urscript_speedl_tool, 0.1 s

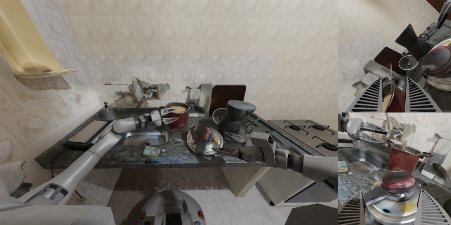R 285 402 377, -55 39 74, 72 -22 66, 119. L 41 331 550, 86 7 50, 26 78 -57, 50. Base. Camera 548, 0 50 87, 100 0 0

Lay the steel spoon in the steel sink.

speedl(in_tool([0.000, 0.000, 0.000, 0.00, 0.00, 0.00]), a=5) # right
rq_move(2) # right
speedl(in_tool([0.000, 0.000, 0.000, 0.00, 0.00, 0.00]), a=5) # left
rq_move(149) # left
set_base([0.047, -0.023, 0.00])
